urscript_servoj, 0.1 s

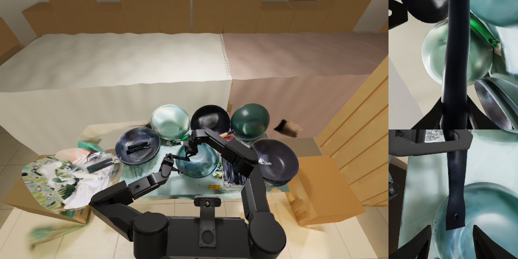R joints -77 3 79 -52 -80 50 70, 495 106 210, -13 42 -90, 99 15 -8, 47. L joints 43 -53 -69 113 -37 -18 -48, 487 216 193, 97 -9 -21, -16 39 -91, 21. Camera -107 37 1171, 64 2 -77, 2 -100 -1
servoj([-1.3385, 0.0448, 1.3723, -0.9074, -1.3938, 0.8727, 1.2131]) # right
rq_move(134) # right
servoj([0.7424, -0.9222, -1.1980, 1.9671, -0.6502, -0.3146, -0.8369]) # left
rq_move(201) # left

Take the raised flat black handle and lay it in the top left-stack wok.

servoj([-1.3417, 0.0635, 1.3719, -0.9300, -1.4017, 0.8677, 1.2226]) # right
rq_move(133) # right
servoj([0.7534, -0.9724, -1.1395, 1.9387, -0.4810, -0.3489, -0.8020]) # left
rq_move(255) # left
